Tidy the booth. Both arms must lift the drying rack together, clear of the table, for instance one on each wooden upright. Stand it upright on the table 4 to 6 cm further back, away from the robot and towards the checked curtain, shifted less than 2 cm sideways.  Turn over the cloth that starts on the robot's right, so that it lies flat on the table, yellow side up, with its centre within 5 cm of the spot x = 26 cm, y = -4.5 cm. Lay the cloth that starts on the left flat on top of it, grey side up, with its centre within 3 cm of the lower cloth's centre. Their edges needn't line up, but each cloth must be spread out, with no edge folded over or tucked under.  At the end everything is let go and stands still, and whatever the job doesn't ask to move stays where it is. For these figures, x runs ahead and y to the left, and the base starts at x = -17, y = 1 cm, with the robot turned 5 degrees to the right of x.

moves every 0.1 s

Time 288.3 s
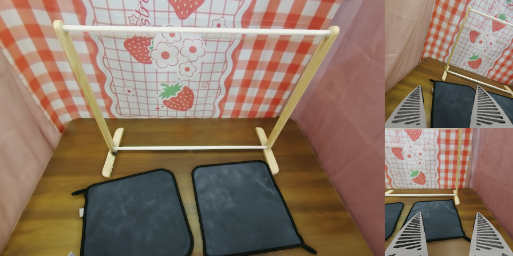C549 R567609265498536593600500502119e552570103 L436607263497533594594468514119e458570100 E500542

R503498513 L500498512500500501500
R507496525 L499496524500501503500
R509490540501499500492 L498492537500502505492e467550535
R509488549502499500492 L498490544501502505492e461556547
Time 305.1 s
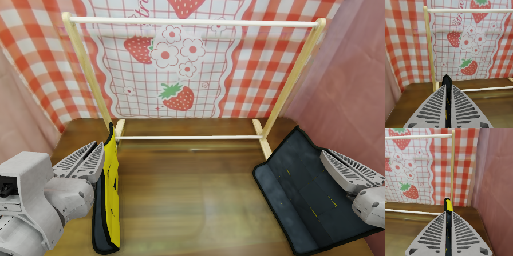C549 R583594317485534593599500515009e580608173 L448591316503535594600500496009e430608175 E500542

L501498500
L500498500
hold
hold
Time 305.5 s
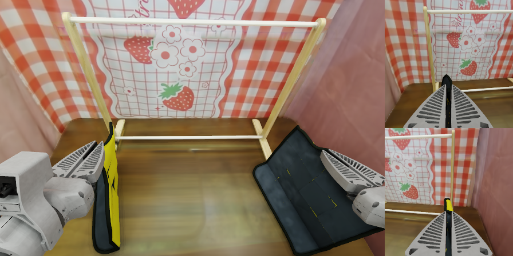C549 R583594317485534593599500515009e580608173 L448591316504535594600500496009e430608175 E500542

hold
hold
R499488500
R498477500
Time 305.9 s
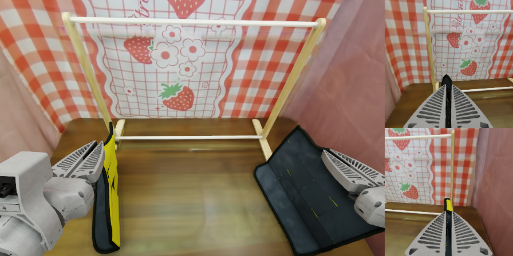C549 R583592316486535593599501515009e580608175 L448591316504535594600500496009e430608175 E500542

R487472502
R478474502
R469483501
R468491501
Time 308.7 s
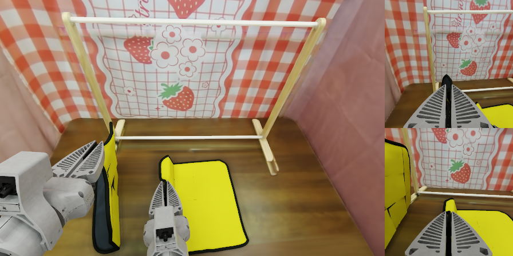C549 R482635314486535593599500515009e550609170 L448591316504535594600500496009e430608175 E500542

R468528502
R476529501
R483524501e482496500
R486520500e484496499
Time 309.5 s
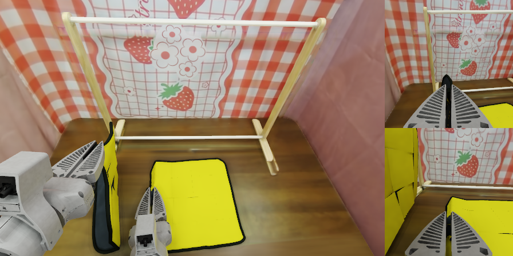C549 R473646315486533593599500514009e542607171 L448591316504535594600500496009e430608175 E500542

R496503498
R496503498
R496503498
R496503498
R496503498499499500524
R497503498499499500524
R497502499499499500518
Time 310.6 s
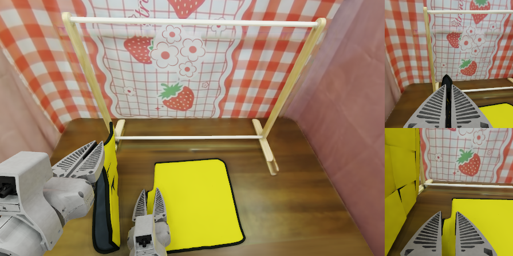C549 R472647314485534593599501515031e542607171 L448591316504535594600500496009e430608175 E500542

R503487500
R506474500
R518467497
R529465495
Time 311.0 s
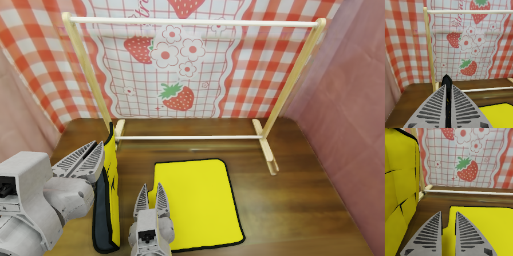C549 R476636314485534593599501516031e545608169 L448591316504535594600500496009e430608176 E500542

R543467492500502499500e517503481 L512501501
R552470489e520503478 L524501502
R555478486 L534503504500501499492
R557482485 L540506504e513502508
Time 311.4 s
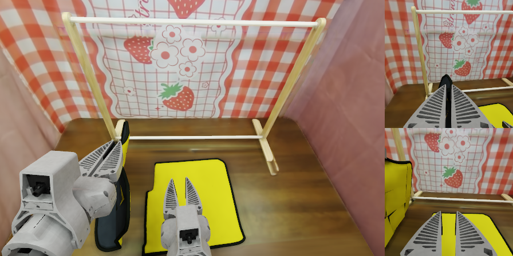C549 R498623311487534593599501514031e554609162 L460591317505534594600500494009e434609178 E500542

R558486485499500499507 L544510504
R558489485499500499507 L547512504500501500492
R558491485499500499508 L547515504500502500492
R558493484499500499505e526492473 L546518504
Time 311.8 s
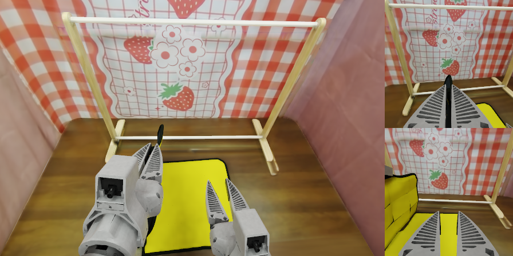C549 R523617307488534593599501513040e568608154 L481596319508534594600499492009e441609180 E500542

R558495484499500500507e524490472 L544521504
R557498483499500500505 L544522503499501500492
R557498484499500499507 L544525502
R556497484499500500506 L542526501
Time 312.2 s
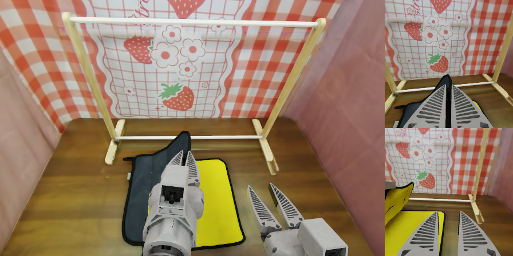C549 R549614303489535593599501512049e578604145 L500605320509534594600499490009e448609181 E500542

R555498485499500500508 L540531498
R554500485499500500505 L537536495
R549500487499500500506 L537538494
R544502488 L539537494
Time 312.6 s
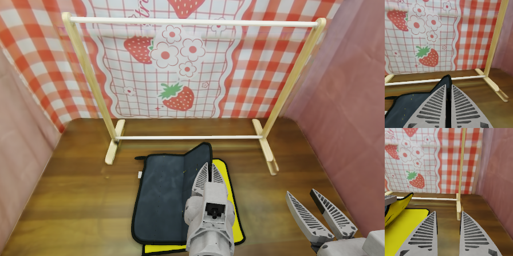C549 R572612299489535593599501512056e585599137 L517618319509534594600499490009e454609180 E500542

R535502491 L539535495
R528503493e502495491 L539535495
R515502496e498498495 L538534496
R505501498 L537535496
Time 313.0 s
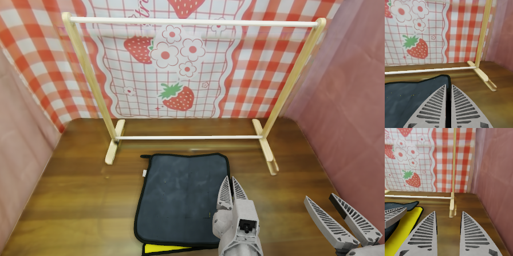C549 R580613296488536593599501512057e586597135 L533632317509535593600499491009e461608182 E500542

R502501500 L530534497
R502500500 L523532498e510495516
L515526499e505496516
L508520501
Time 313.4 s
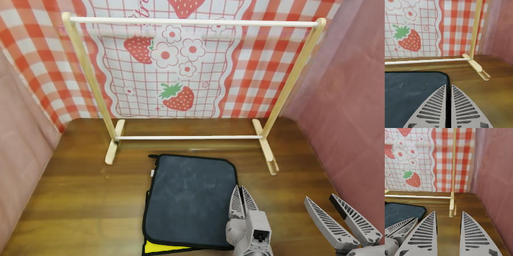C549 R581613296489536593599501512057e586597135 L541644317509534593600499491009e465606186 E500542

L504511500
L502504499
hold
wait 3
L501501499500500500524
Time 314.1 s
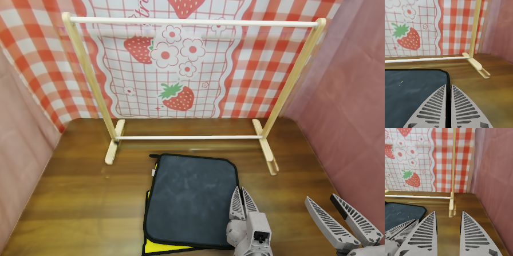C549 R581613296489536593599501512057e586597135 L542646317509534594600499491011e465606187 E500542

L500501500500500500524
L500500500500500500518
hold
hold
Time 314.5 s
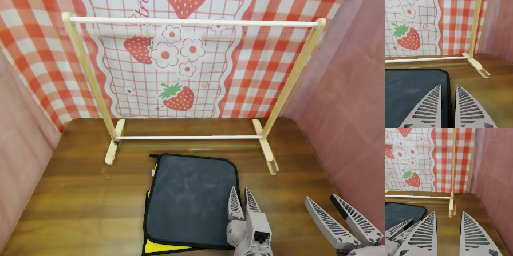C549 R581613296489536593599501512057e586597135 L542646317509534594600499491031e465606187 E500542

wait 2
L499488498
L498476497
L492468488
L487465479
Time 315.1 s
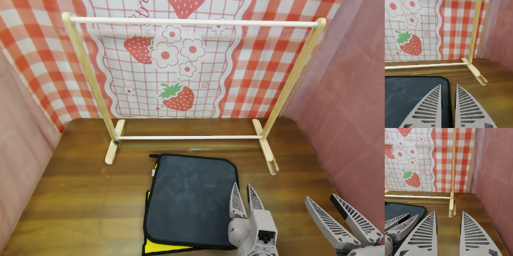C549 R581613296489536593599501512057e586597135 L541634314509534594600499491031e464607184 E500542

L480469470500499501509
Re498500499 L485485479499499501509e488505485
L484488476499500501505
Re499500499 L489490484500501501510e488503489
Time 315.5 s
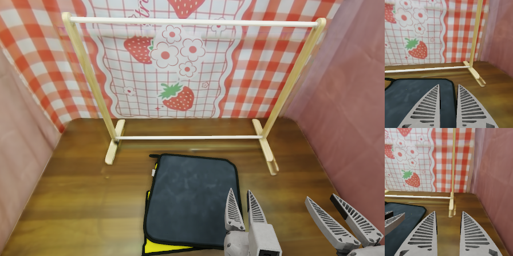C549 R581613296489536593599501512057e586597135 L535626304509534594600499491041e459609176 E500542

L483491475500500500510
L476486464500500500505
L473488459499500501508
L474493462499500501508
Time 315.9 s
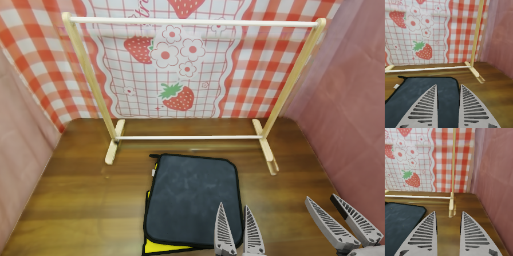C549 R581613296489536593599501512057e586597135 L527619291509534594600499491052e452610166 E500542

L479496469499500501509
L483498474499500501506
L490500485
L495502495
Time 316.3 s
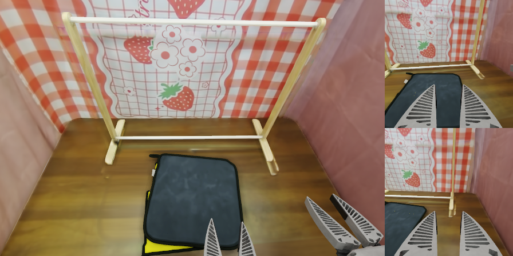C549 R581613296489536593599501512057e586597135 L523618283509535593600499491059e447609158 E500542

L498501499
hold
hold
hold
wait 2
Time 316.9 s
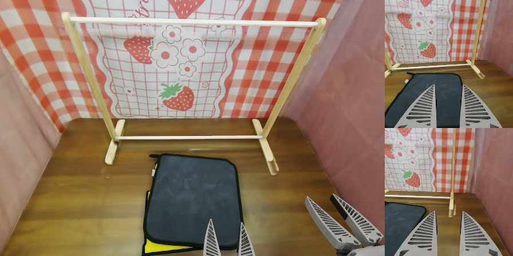C549 R581613296489536593599501512057e586597135 L522618283509535593600499491059e447609158 E500542

hold
hold
hold
hold
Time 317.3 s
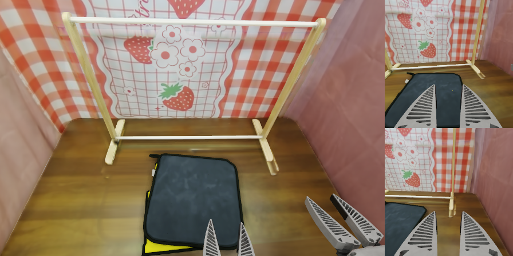C549 R581613296489536593599501512057e586597135 L522618283509535593600499491059e447609158 E500542

hold
hold
hold
hold
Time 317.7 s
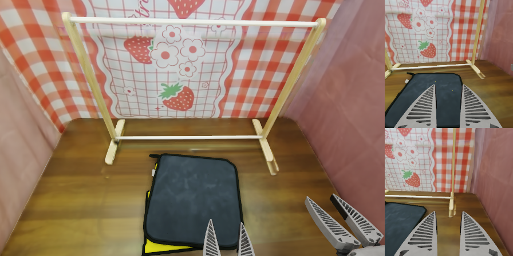C549 R581613296489536593599501512057e586597135 L522618283509535593600499491059e447609158 E500542

hold
hold
hold
